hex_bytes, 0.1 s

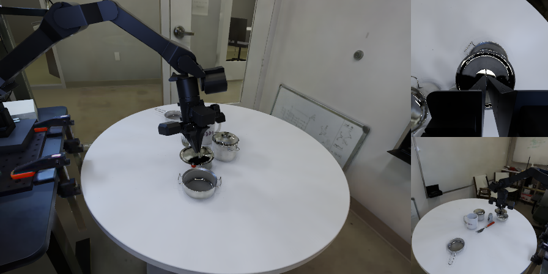R 1 348 516, 21 93 -32, -82 -1 -57, 1. Camera 465, 4 51 86, 100 -7 0

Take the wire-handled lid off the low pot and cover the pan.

79C7AF6E3849808728FFF
